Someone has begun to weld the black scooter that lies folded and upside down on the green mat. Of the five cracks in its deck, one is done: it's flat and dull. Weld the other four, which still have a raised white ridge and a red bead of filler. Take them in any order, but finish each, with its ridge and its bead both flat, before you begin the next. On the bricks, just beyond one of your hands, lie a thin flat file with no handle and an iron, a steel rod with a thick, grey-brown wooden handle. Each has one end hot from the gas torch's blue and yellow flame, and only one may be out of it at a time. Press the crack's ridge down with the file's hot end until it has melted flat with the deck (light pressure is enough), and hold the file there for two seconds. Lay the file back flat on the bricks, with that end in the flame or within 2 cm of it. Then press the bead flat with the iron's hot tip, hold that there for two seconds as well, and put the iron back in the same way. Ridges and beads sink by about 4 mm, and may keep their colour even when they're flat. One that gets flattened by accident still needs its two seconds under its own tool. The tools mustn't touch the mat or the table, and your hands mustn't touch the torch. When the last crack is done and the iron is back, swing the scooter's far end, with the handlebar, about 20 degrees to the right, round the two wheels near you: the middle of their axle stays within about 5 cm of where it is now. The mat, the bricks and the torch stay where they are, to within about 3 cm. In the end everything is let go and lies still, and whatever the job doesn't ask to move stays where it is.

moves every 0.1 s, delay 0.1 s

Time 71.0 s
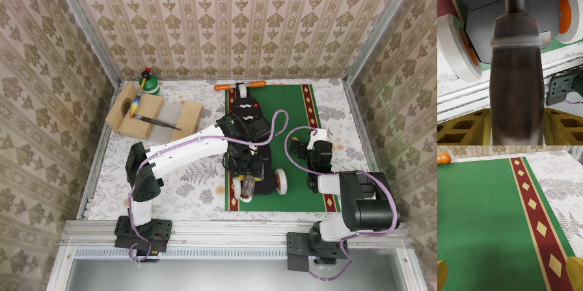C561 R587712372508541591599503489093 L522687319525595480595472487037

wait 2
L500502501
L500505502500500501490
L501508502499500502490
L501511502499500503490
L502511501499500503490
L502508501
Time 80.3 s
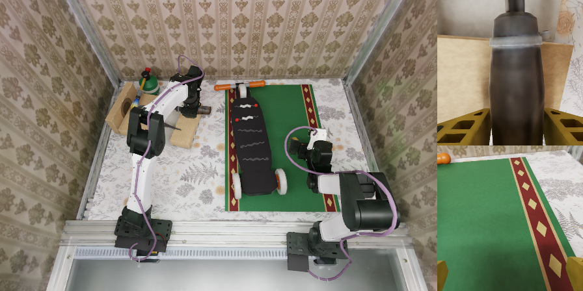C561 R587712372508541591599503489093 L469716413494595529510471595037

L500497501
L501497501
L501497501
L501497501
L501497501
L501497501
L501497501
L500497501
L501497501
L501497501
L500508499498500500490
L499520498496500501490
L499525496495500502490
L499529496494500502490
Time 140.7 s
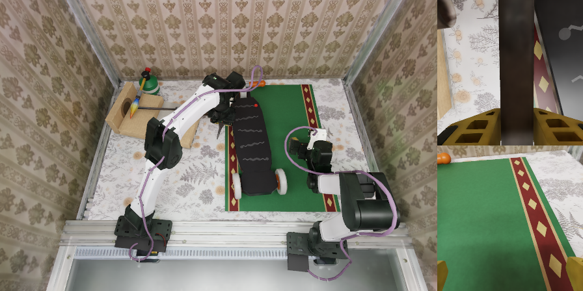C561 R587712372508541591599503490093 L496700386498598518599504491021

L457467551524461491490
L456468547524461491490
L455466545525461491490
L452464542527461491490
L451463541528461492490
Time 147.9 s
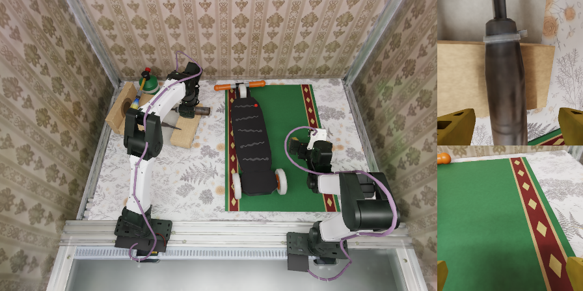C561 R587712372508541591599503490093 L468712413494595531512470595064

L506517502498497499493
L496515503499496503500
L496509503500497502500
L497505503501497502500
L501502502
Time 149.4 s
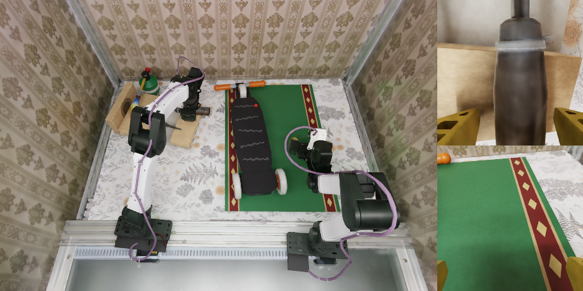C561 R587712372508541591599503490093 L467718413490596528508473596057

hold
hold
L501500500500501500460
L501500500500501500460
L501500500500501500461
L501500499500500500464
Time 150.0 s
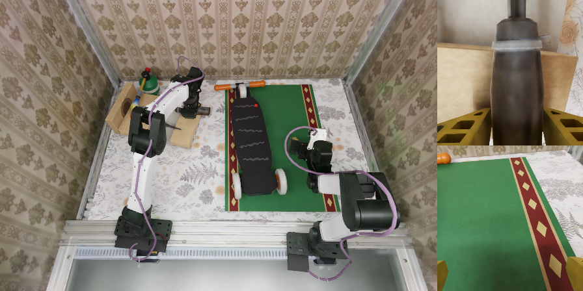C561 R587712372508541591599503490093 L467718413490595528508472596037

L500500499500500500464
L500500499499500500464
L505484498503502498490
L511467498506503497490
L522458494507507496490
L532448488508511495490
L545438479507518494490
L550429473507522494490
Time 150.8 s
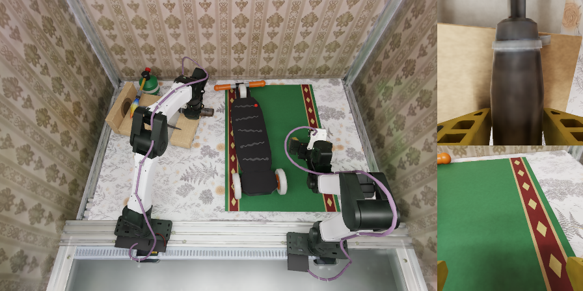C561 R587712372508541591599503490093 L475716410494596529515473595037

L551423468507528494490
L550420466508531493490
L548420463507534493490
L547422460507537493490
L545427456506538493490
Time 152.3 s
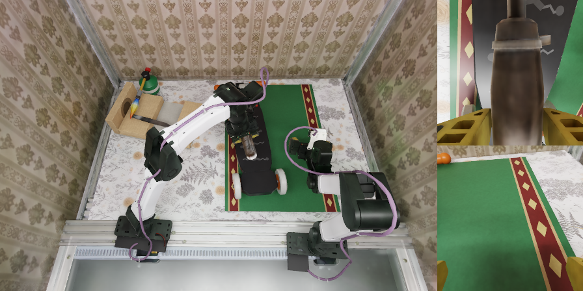C561 R587712372508541591599503490093 L523689357525597501595476520037

L515497475496520496490
L515500486497513495490
L516497493499509493490
L514489497500506492490
L512484499501504491490
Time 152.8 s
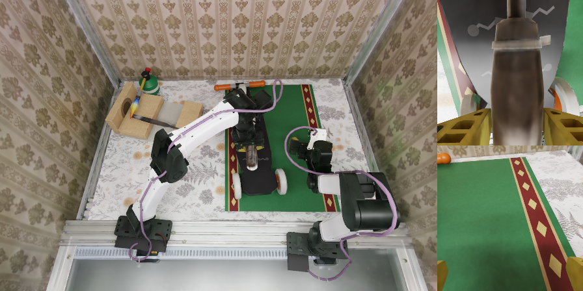C561 R587712372508541591599503490093 L526693350521597491598479504037

L511483500501503491490
L511483500501503491490
L511483500501503491490
L510483500501503491490
L509484501502503492490
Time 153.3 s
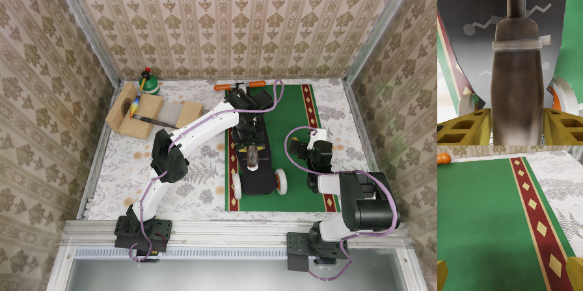C561 R587712372508541591599503490093 L527693350523597491597477503037

L507486501502502494490
L505488502502501495490
L503490502502500496490
L501493501
L499494500
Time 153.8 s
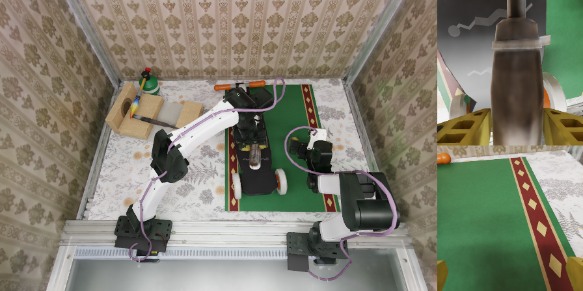C561 R587712372508541591599503490093 L530691350528596491596472501037

L498495500
L498495500
L498495499
L498496499
L498497499
L498500500
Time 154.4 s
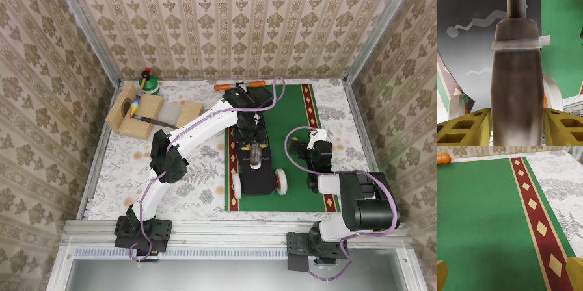C561 R587712372508541591599503490093 L530689350529595492596471500037

L499503500
L499505500
L499504500
L499504500
L500502500
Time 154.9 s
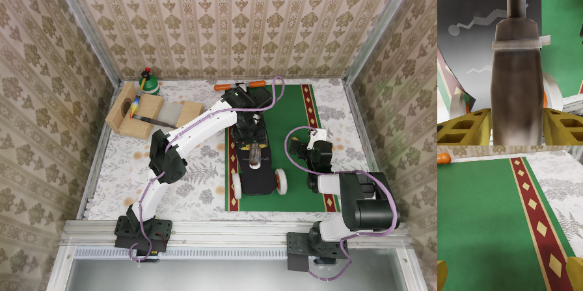C561 R587712372508541591599503490093 L529689350529595492596471500037

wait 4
L500504503
L500507505499499501490
L501509504
L502511502499500502490
L502511502
L502511502
L502510502
L502510502
L502510502
L502510502
L502510502
L502509502
L501506502
hold
L500498500
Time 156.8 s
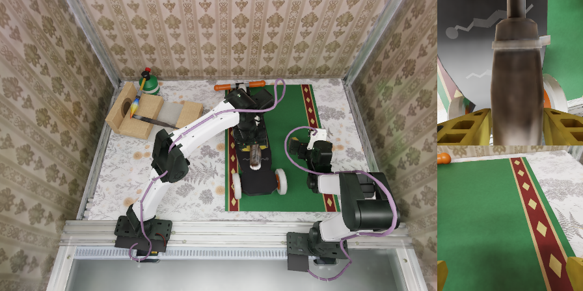C561 R587712372508541591599503490093 L530692350527596490596473501037

L500497500
hold
hold
hold
hold
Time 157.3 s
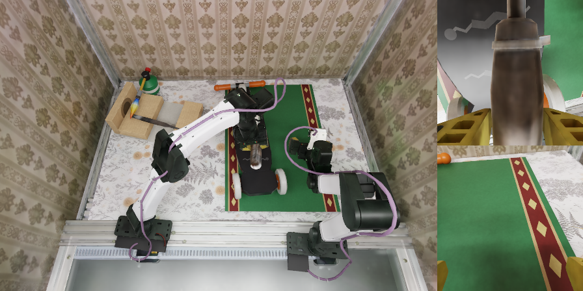C561 R587712372508541591599503490093 L530692351528596491596472501037

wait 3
L498502500
L498505502499499501490
L498509502499499502490
L499512502498500503490
L499514502498500503490
L499515502498500503490
L499512501498500503490
L498510501
L498509501
L498509501
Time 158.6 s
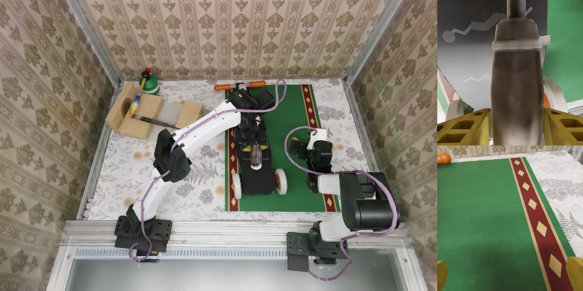C561 R587712372508541591599503490093 L531694351527596490596473501037

L498508501
L498508501
L497507500
L496507499
L496506499
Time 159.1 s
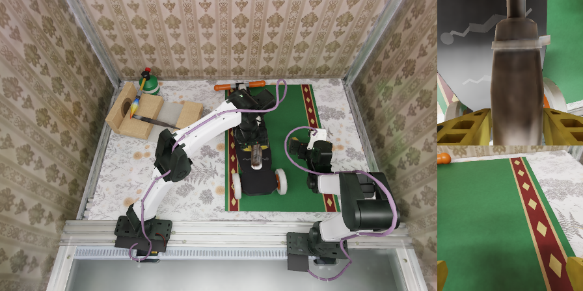C561 R587712372508541591599503490093 L531694351527596490596473501037

L497506499
L497506499
L497506500
L498505500
L498504500
L498504500
L498503500
L498503500
L498503500
L498502500
L498502500
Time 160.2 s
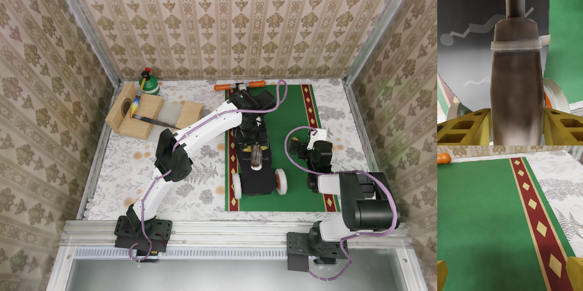C561 R587712372508541591599503490093 L531695351526596490597474499037

L499501500
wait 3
L499501501
L499502500
hold
hold
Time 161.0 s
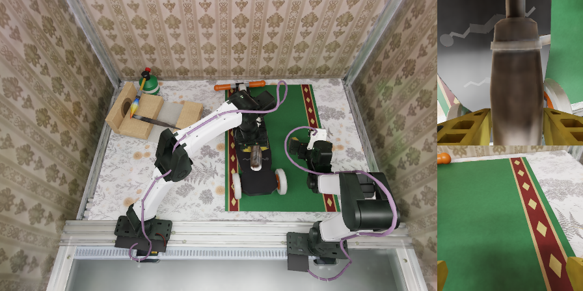C561 R587712372508541591599503490093 L531696351526596489597474499037

hold
hold
hold
hold
hold
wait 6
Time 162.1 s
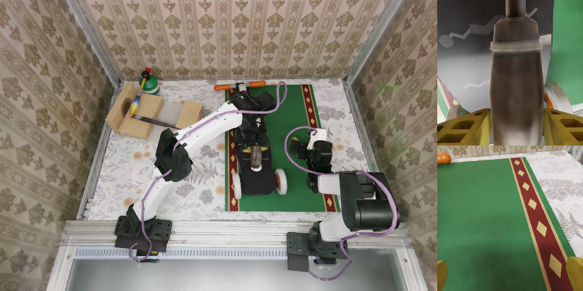C561 R587712372508541591599503490093 L531697351525596489597474501037

hold
L500498499
L500498499
L500498499
L500498499
L500498499
L500498499
L500498499
L500498499
L500498499
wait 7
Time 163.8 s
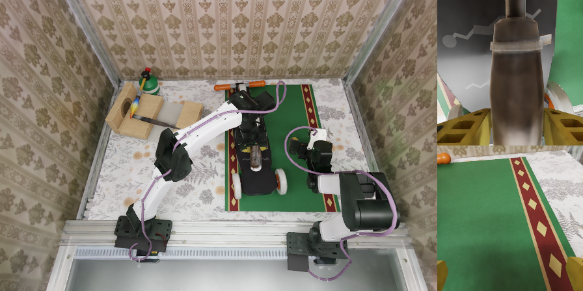C561 R587712372508541591599503490093 L530697351525596489597475501037

L501498500
hold
L501498500
L501498500
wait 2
L501498500
L502499500
L502499501
L502491497501500498490
L502484493502501497490
L502487493502501498490
L501491493501502498490
L500491495
L500491495
L501491495
L501491495
L501491495
L501491495
L501491496
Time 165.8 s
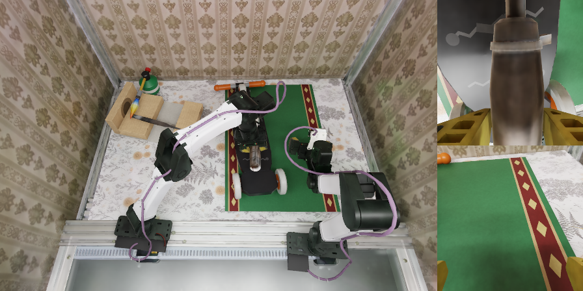C561 R587712372508541591599503490093 L529697351524596489597476501037

L503492497
L505494499502501497490
L507496501502501497490
L506498502502501497490
L506499503502500498490
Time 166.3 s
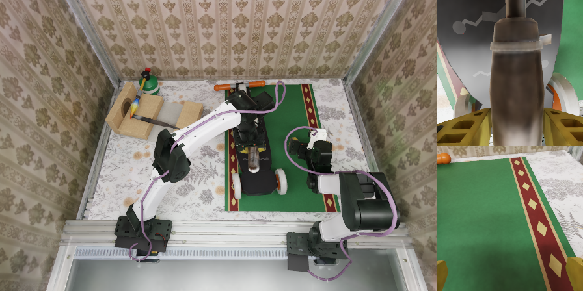C561 R587712372508541591599503490093 L528695349523597488597477500037

L505499504
L505499504
L505499504
L504499503
L502499502
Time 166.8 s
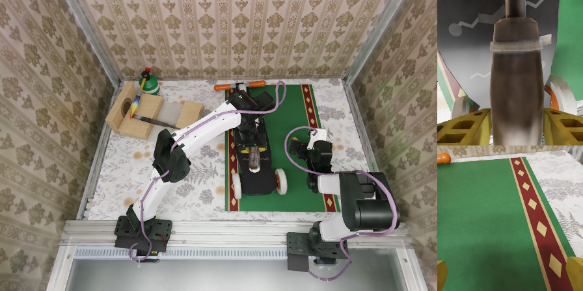C561 R587712372508541591599503490093 L529695349524596489597476500037

L502499501
L501499501
hold
hold
hold
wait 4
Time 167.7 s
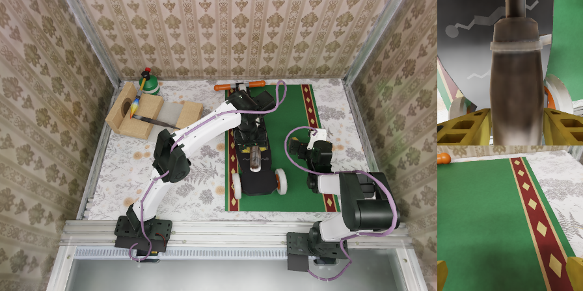C561 R587712372508541591599503490093 L530694350525596490597475500037

hold
L501508500499500501490
L503515500498500503490
L504518500498500503490
L504520500497500504490
L502520500497501504490
L501517501497500503490
L499518500497500504490
L499518500497500504490
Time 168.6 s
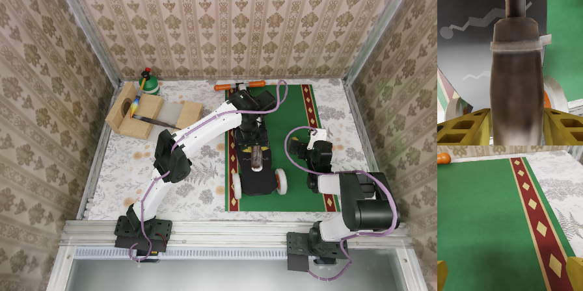C561 R587712372508541591599503490093 L531694350526596490597474500037

L499518500497500504490
L499518500497500504490
L499518500497500504490
L499518500498500504490
L499517500498500504490
L499514500498500503490
L499509500
L499505499
L498504500
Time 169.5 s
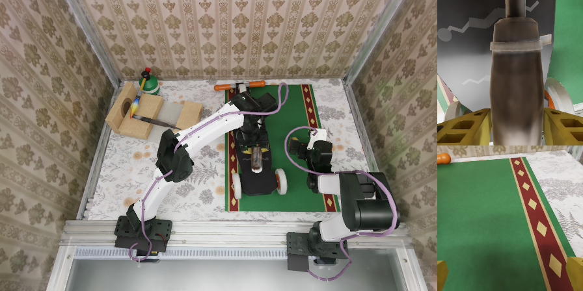C561 R587712372508541591599503490093 L531697350524596489597476500037

L498504500
L498504500
L499504499
L499504499
L498504499
L498503500
L498502499
L499501498
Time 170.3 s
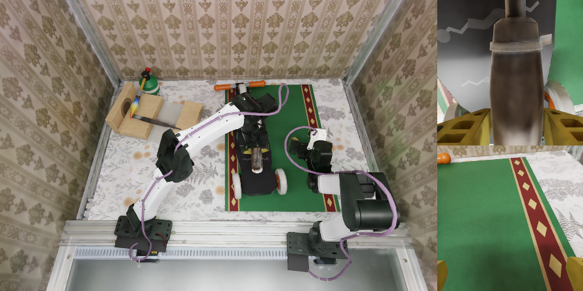C561 R587712372508541591599503490093 L531697350524597489597476500037

L499501498
L498501499
L498501499
L498501499
L499501499
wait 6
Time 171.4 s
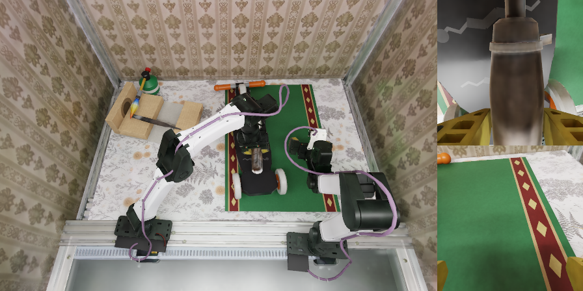C561 R587712372508541591599503490093 L531698350523597489597477500037

L500498499
L500498500
hold
hold
hold
L500499499
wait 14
L499498500
L499498500
L499498500
L500497500
L500497500
L500497500
L500497500
L500497500
L500497500
L500497500
L500497500
L497481502502499497490
L494466505504497493490
L492454512507493491490
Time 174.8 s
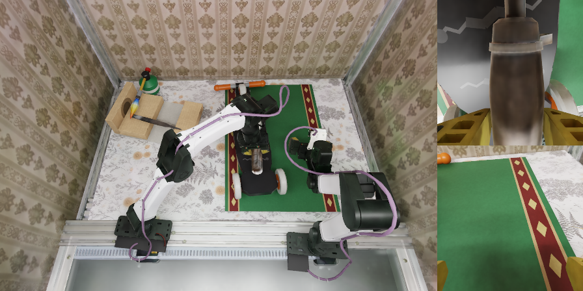C561 R587712372508541591599503490093 L531698349523597488597477500037

L490444520510489488490
L488444537516483487490
L487449552520478487490
L481464564520472490490
L476475574519467493490
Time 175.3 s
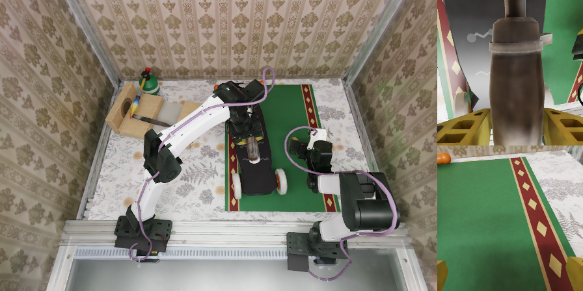C561 R587712372508541591599503490093 L524682357533594502593467517037

L472486577517464494490
L469490577515462494490
L466491574515462494490
L465487572516462493490
L462492571515461494490
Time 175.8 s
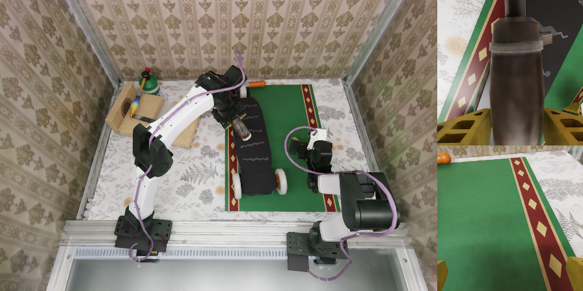C561 R587712372508541591599503490093 L511686377528594518579467552037

L459498570514461496490
L454508567513461498490
L451519565511461500490
L447527561509462501490
L445529558509463503490
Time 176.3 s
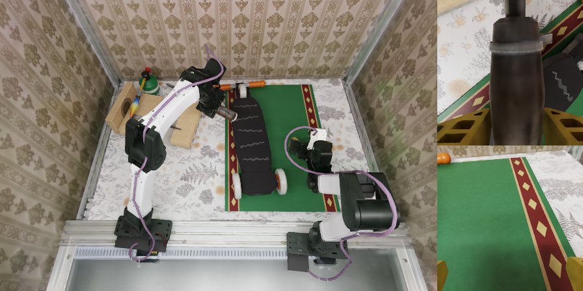C561 R587712372508541591599503490093 L492691397516594531543465583037

L445534555508466504490
L445539551507469506490
L449540545506474507490
L453538542506479507490
L462533537506485507490
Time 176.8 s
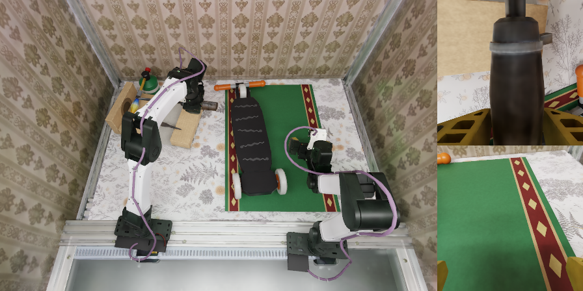C561 R587712372508541591599503490093 L475702408504594533513466593037

L469529533506489507490
L485529518501496505490
L498530503496502503490
L501525501496503503490
L501521502497503503490
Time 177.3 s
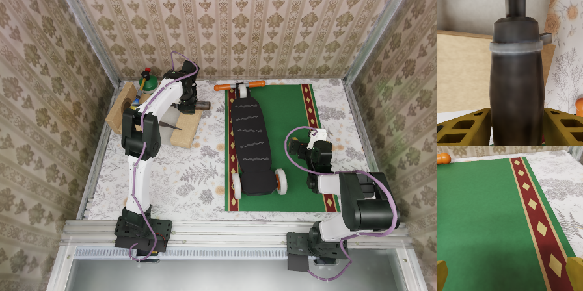C561 R587712372508541591599503490093 L468709413501595531505469595037

L498518504499503504490
L497516504500502505490
L497515505500502505490
L497514506500502505490
L496512506501502505490
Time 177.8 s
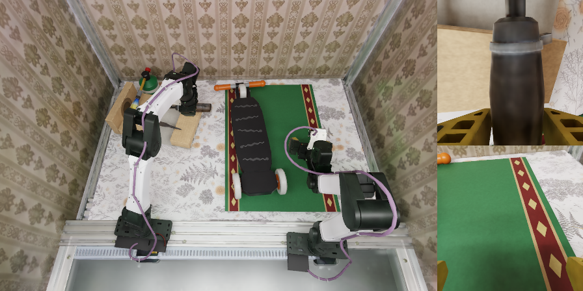C561 R587712372508541591599503490093 L469712412502596528506472596037

L496507507502501504490
L497500507503500503490
L497497506503500502490
L498498504
L499498503
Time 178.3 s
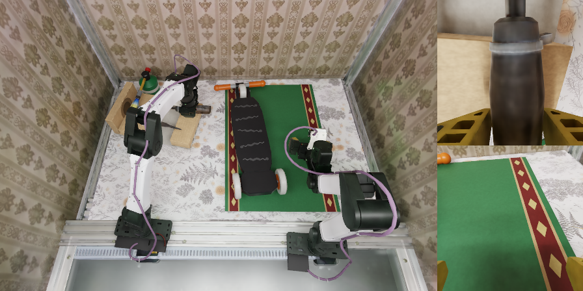C561 R587712372508541591599503490093 L468714413499596529508471595037

L500499502
hold
hold
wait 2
L501498501
L501498501
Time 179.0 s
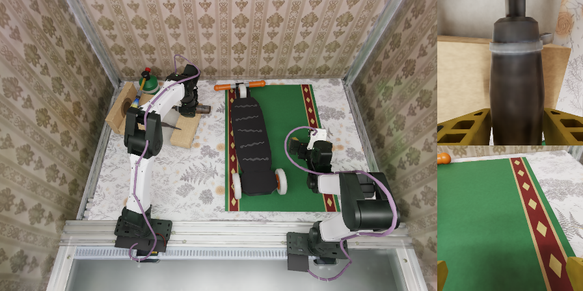C561 R587712372508541591599503490093 L468714413499596529508471595037

L501497501
L501498501
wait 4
L499511498498500501490
L499522497495500502490
L499525496494500502490
L498525496495500502490
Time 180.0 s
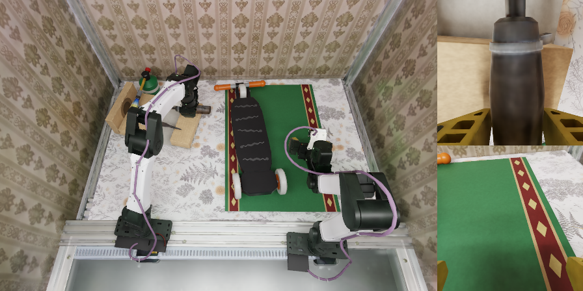C561 R587712372508541591599503490093 L468717413498596528508473596037

L498514496497500501490
L499514496497500501490
L499507497498500500507
L499500498500500500500
L500500498500500500520
L500501497500500500519
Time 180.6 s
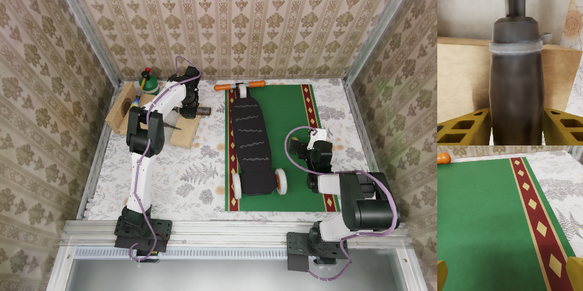C561 R587712372508541591599503490093 L468718413498596527509473596040

L500501496499500500512
L500502494
L500502493497500499500
L501503492497500499500
R497489505 L501492492499500498500
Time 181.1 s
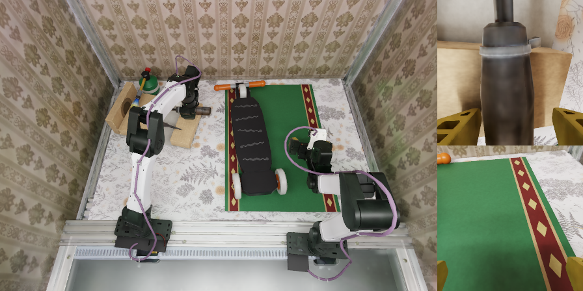C561 R587712372508541591599503490093 L467717415496596529508471595055

R494479509499501500500 L501480492501500497500
R486465519 L499470489503500497508
R480455525500501499500 L498462485504500496508
R472465532497500499500 L495460477504500496507
R469480534493500499500 L492463470502500497500
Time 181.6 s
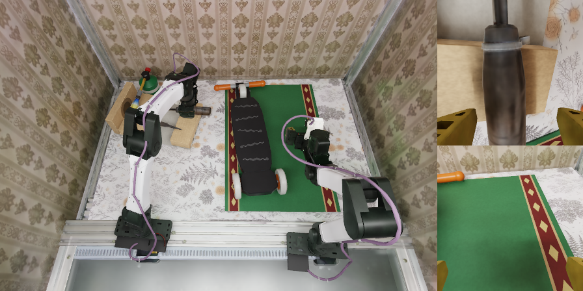C561 R580700379505538592600503493093 L467710413498594533508467594063

R463495541491500499495 L491473465
R458507546490500499495 L491480464
R455513549491500499495 L492490466497501499500
R454510551493499499500 L493494470496500499500
R454507553495499499500 L496498479497500499500
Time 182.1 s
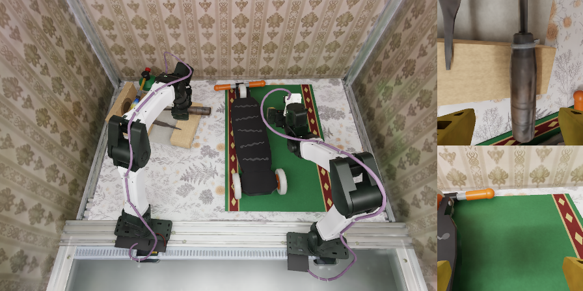C561 R559695402499542591600503500086 L463700403499593536508465593065

R454505554495499499500 L498500485497500499500
R453508553495499499495 L499501488497500499500
R453511551494499499495 L499500489497500499500
R457518546494499498500 L499500489497500499500
R460523542493498498500 L499500490
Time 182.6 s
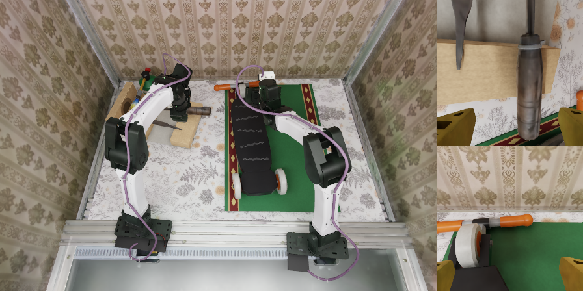C561 R540692424493541591600504506082 L463700401499594535508465593065

R468531533492499497500 L500500491
R474536526491499497500 L500499493
R484541514490500497500 L501500495
R490544507489501496500 L501501497
R495543501490501496500 L501502498
